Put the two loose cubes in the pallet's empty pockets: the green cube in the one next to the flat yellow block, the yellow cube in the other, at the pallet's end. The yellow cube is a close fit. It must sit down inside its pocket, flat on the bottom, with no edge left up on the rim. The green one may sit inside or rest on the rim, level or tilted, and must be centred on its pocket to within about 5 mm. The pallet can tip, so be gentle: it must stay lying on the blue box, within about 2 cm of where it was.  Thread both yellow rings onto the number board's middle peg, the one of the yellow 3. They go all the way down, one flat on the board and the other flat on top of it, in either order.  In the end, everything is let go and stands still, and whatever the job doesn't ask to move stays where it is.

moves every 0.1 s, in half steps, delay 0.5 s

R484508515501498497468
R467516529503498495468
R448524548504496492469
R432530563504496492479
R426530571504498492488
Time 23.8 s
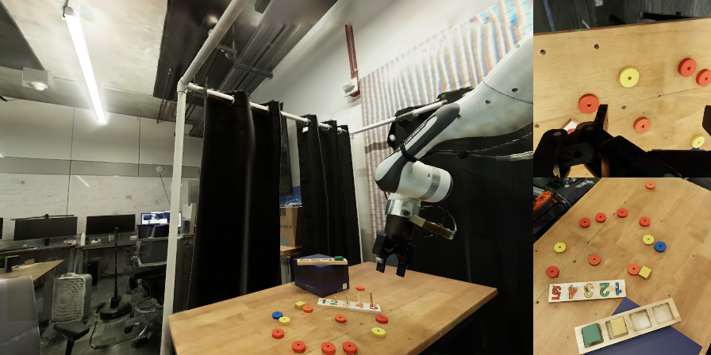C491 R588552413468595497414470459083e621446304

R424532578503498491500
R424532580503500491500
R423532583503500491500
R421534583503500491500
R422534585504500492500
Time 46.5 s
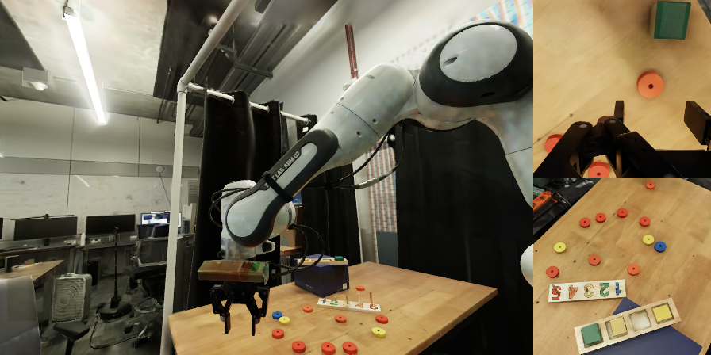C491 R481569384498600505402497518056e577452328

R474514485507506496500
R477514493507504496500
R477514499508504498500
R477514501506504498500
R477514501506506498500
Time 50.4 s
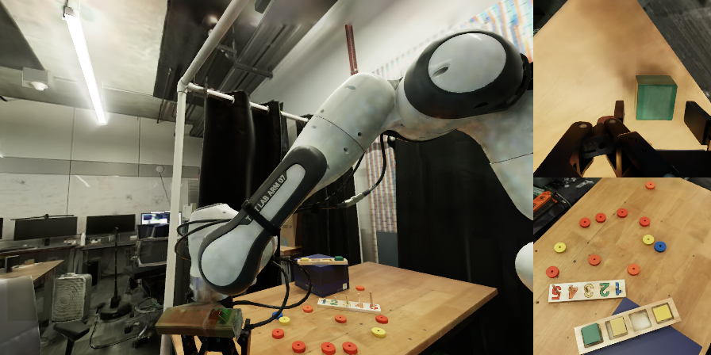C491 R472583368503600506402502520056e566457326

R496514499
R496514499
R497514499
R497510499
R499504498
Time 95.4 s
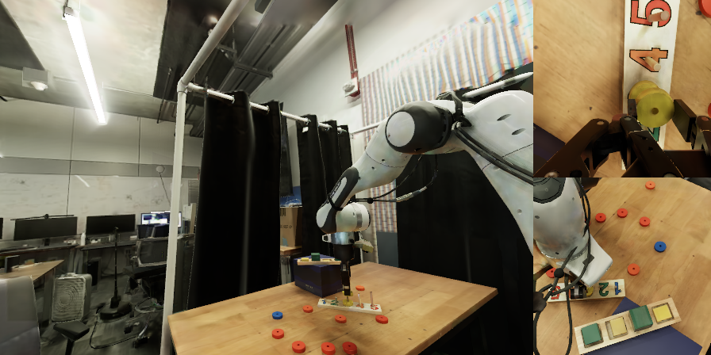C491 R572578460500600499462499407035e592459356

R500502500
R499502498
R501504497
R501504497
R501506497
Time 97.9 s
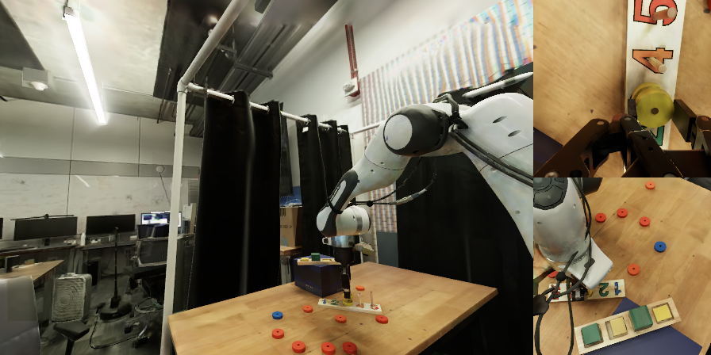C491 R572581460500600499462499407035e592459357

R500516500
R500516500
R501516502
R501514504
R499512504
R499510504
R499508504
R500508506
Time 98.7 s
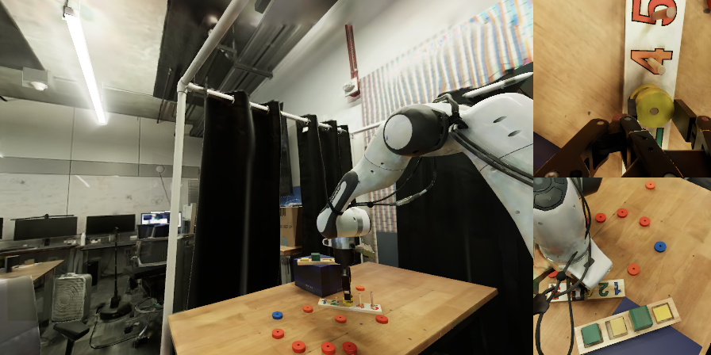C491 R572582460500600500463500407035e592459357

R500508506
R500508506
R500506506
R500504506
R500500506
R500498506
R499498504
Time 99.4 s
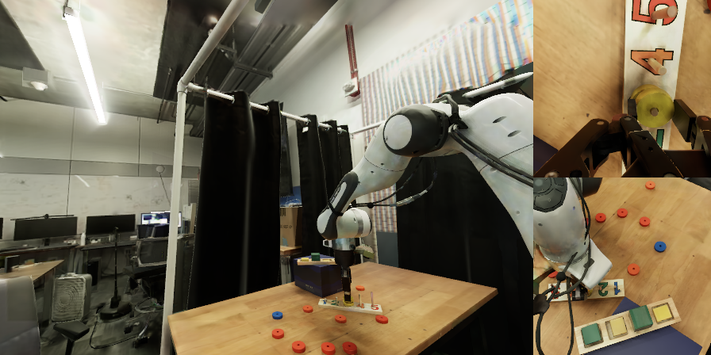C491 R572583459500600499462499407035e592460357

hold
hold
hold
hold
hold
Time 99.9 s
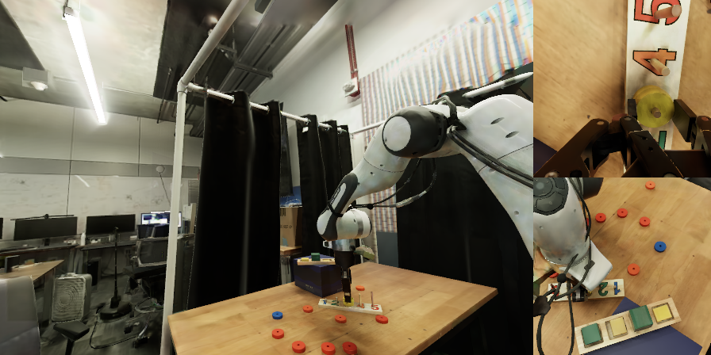C491 R572584460500600500462500407035e591460358

R499500498500500500514
R499498498500500500514
R499498498500500500514
R499498498500500500508
hold
hold
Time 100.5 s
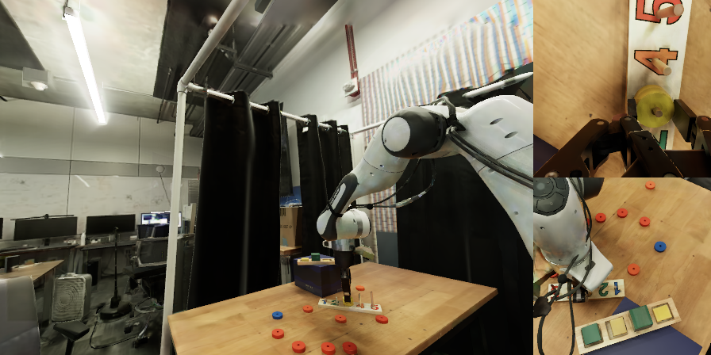C491 R572584460500600500463500407035e591460358

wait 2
R499482498
R499466498
R503440495
R508418491
R517404488
R529400485
R531430484
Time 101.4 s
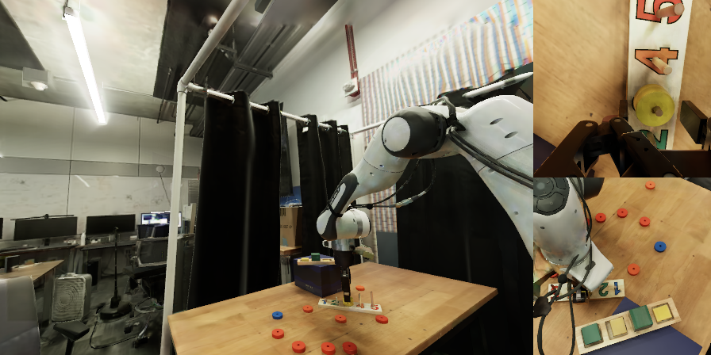C491 R572584461500600500463500407049e592460358

R527460487
R520486490
R518502490498500494500
R516504491498500494500
R517504493500500494500
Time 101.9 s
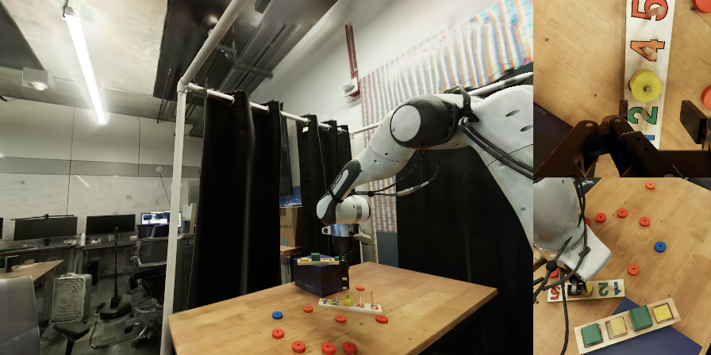C491 R572570461498600500462499407049e594457353

R515504493
R511502495
R505500496
hold
R497496499
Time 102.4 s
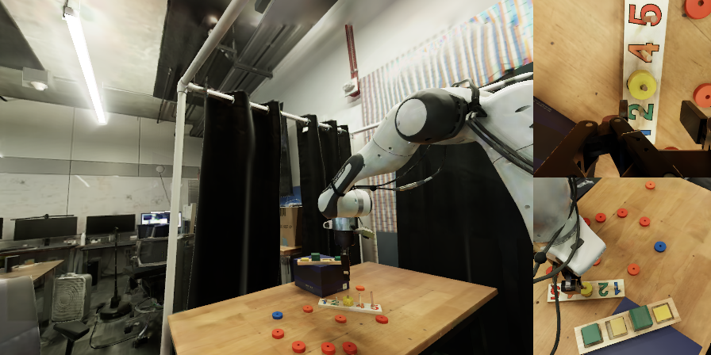C491 R573566460498600500462499407049e595455351

R496496499
R496496499
R496498501
hold
hold
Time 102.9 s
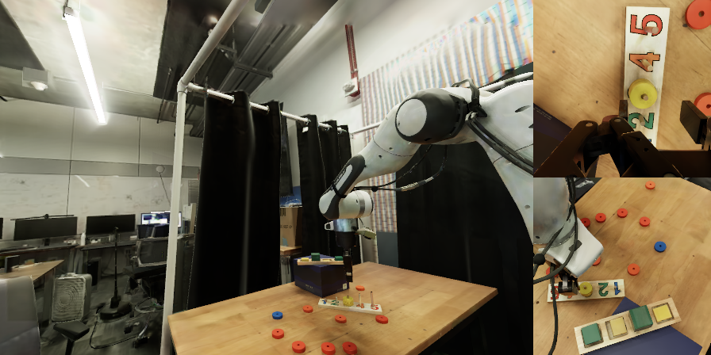C491 R575567459500600499463499407049e595455351

hold
hold
hold
hold
hold
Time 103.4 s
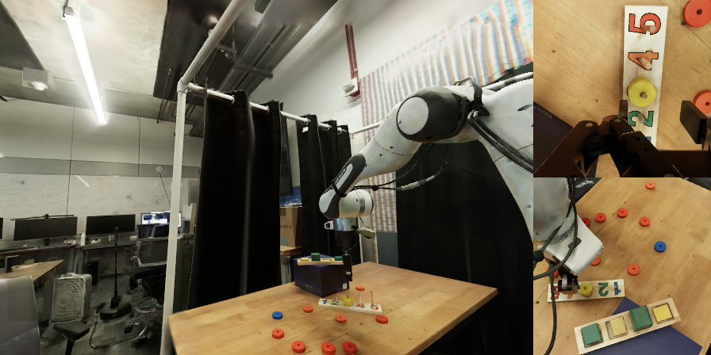C491 R575566459500600500462500407049e596454350

hold
hold
hold
hold
hold
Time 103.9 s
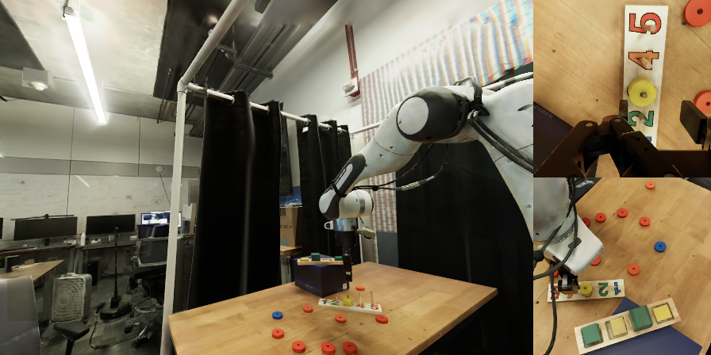C491 R575566459500600500462500408049e596454350

hold
hold
hold
hold
hold
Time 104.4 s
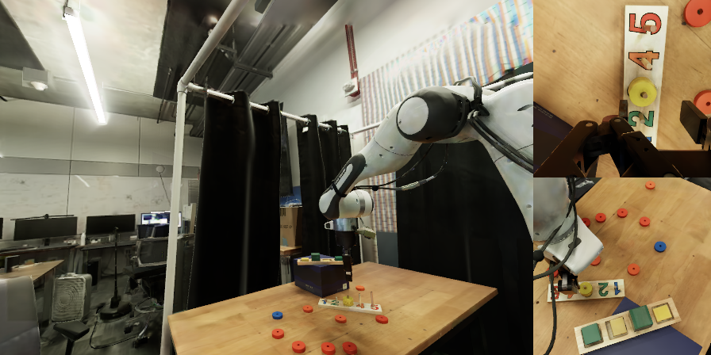C491 R575566459500600500462500408049e596454350

done
